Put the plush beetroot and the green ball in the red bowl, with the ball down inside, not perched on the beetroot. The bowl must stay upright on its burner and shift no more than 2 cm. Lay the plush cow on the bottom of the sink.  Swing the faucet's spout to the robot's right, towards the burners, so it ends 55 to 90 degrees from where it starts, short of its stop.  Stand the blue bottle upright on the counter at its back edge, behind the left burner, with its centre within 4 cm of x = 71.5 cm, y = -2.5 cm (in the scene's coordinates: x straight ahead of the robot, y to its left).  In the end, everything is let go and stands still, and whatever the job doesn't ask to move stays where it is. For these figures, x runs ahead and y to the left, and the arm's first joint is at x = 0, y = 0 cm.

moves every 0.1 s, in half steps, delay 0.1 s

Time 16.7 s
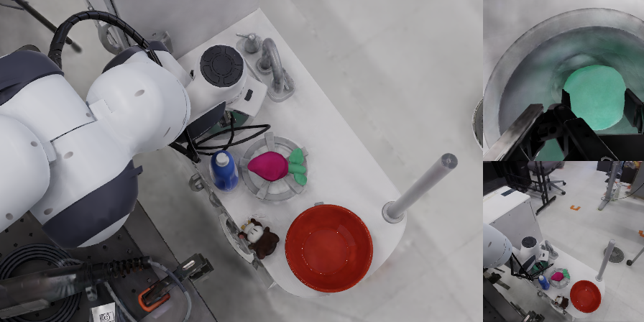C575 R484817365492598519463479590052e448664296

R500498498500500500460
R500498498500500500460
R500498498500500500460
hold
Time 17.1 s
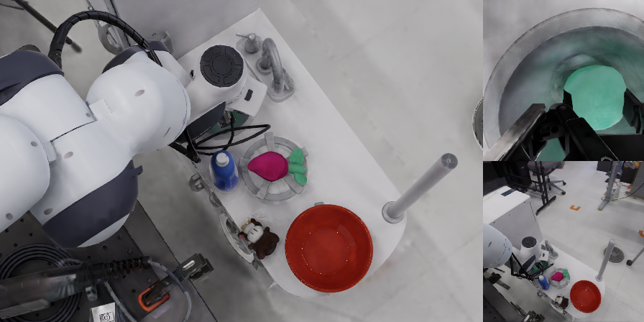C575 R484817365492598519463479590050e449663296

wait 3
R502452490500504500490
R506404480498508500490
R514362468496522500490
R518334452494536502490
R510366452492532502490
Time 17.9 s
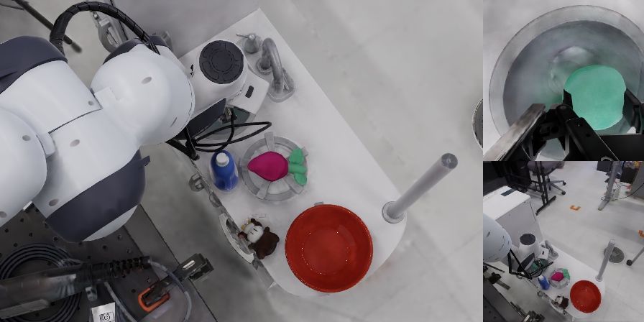C575 R487805365494598521469478592050e453652297

R514370430490536502490
R520376416490542502490
R516406428492534500490
R508434448496522500490
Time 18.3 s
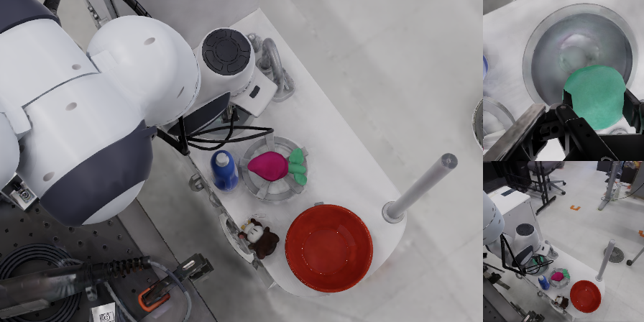C575 R491789357496598518485481597050e456634297

R498462472498514498490
R496480486500510498490
R496490494500508498490
R502492500500506498490
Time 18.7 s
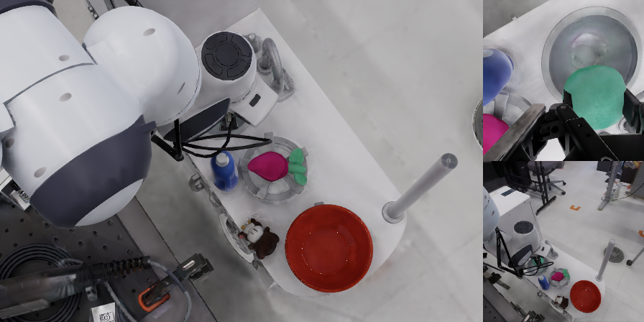C575 R490785353496598517488482598050e457627296

R506492502
R506492502
R506494502
hold
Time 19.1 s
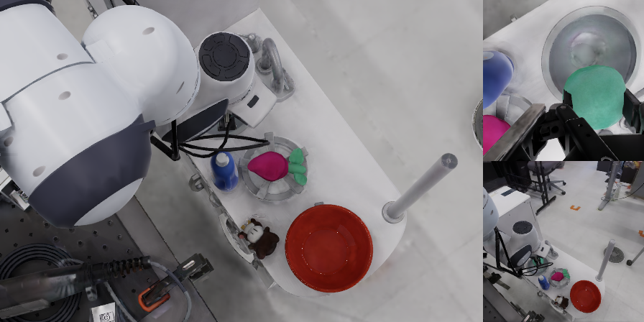C575 R490784353497598518490482598050e457626296

hold
hold
hold
hold
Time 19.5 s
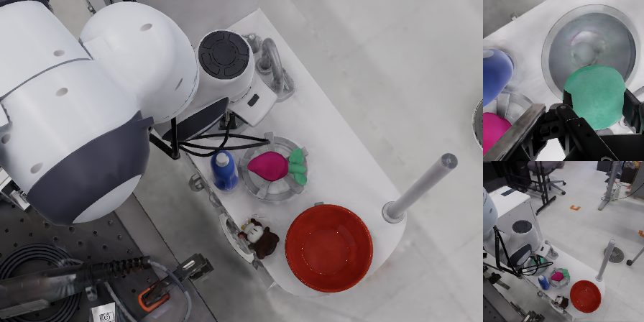C575 R490784354497598517490482598050e457625296

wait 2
R516494476498510500490
R532484452498520500490
R544474432496528500490
R536474442498524500490
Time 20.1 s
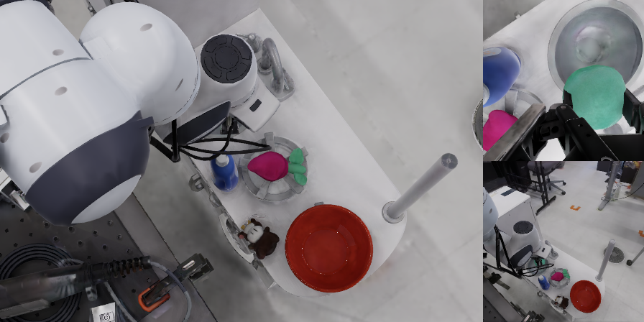C575 R493784350499599516495484599050e457625296

R536474438500526502490
R536476436500528502490
R542478426498532502490
R532482442500524502490
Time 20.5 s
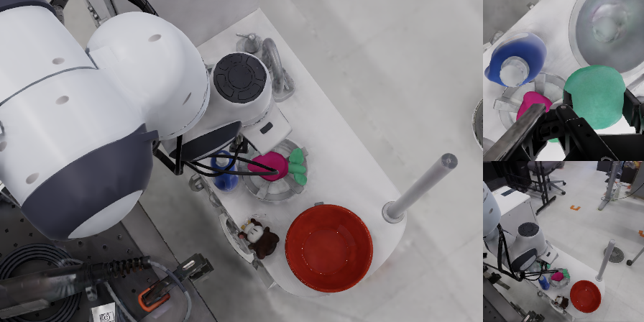C575 R500781340501599515509485598050e459621293

R534482442500524502490
R536482440500528502490
R542482430498532502490
R532484444500524502490
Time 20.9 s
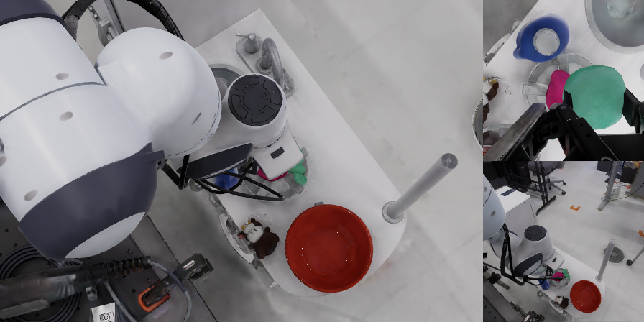C575 R508778329503599512525487596050e461618288

R534484442500524502490
R536484438500528504490
R542484430500532504490
R532488446500524504490
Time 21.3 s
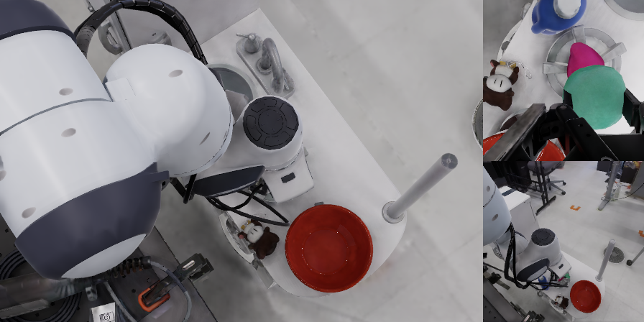C575 R514776319506599511539488591050e462617285

R532488444500524504490
R532488440498526504490
R538486432498530506490
R528488446500524506490
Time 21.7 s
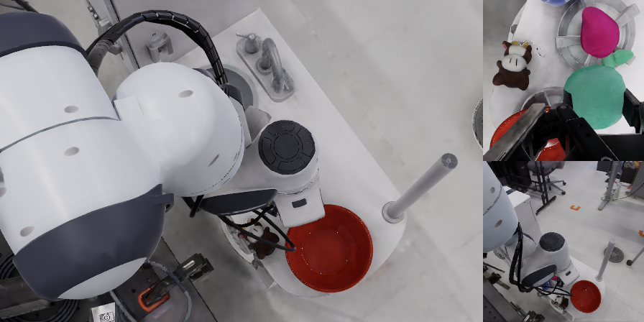C575 R520775310508599509549488586050e464616282

R530494446500524508490
R534500442500528508490
R542504434500530508490
R536506452500524506490
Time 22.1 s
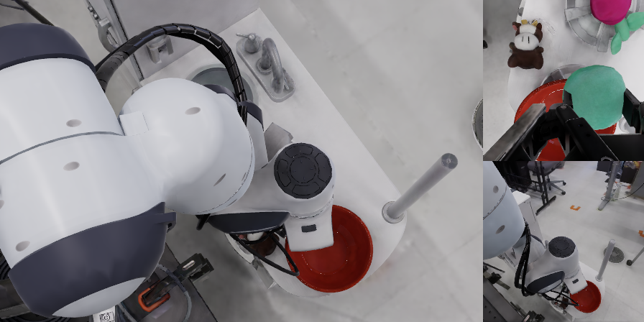C575 R527774298509599505563490577050e465615279

R536526456500524506490
R536548458500528506490
R538564458500530506490
R534566468502524504490
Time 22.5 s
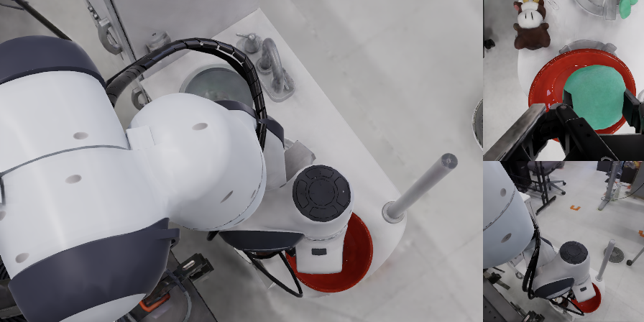C575 R532775290509600503573492567050e466617277

R524574482502516504490
R516576496502510504490
R512574502502508504490
R512568506502506504490
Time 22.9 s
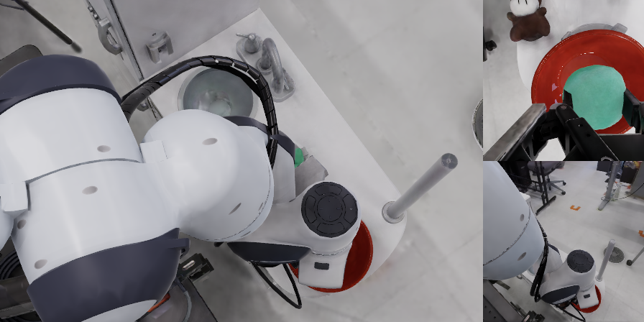C575 R534782286509600502578492562050e467624276

R510562506502504504490
R510554506
R508548506
R508544506502502504490
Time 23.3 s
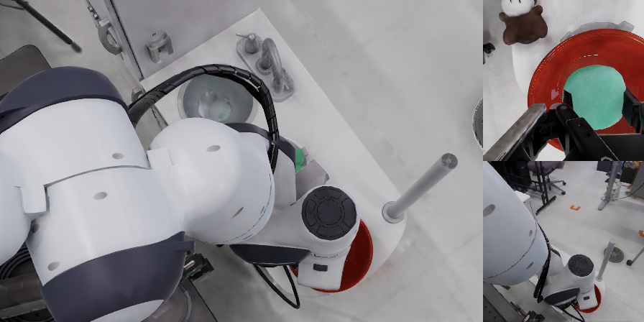C575 R534787286509600501579492560050e467629277

R506544504
R506544504
R504540504502502504490
R502534506
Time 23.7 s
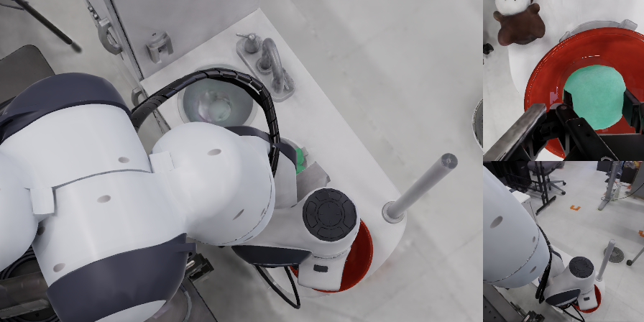C575 R535789286509600501580492560050e467632277

R502528506
R502524506
R502522506
R500522506
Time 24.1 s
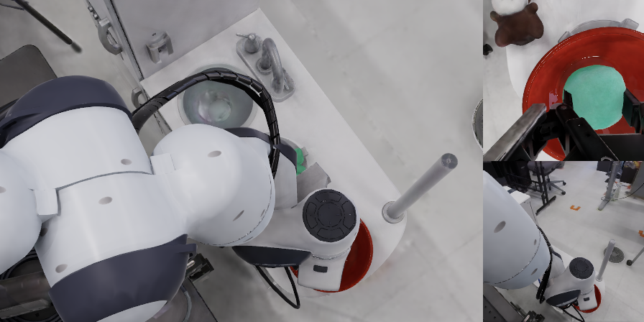C575 R535791286509600501580492559050e467634277

R500520504
R502516502
R502508500
hold
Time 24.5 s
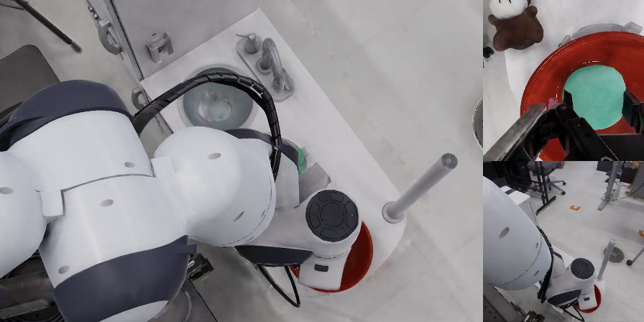C575 R535794287507600502580493559050e467636276

hold
hold
hold
R496498502
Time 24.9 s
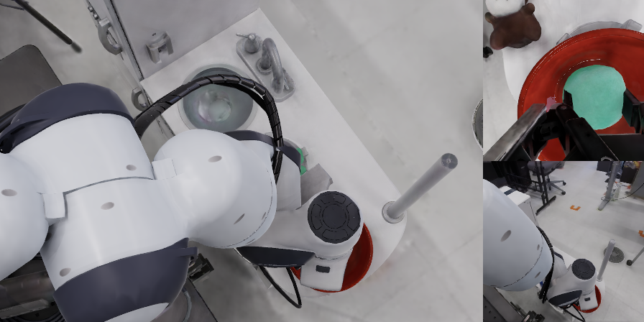C575 R536794286507600502581493559050e467637276

R496498502
R496498502
R496498502
R496498502
R496498502
R496498502
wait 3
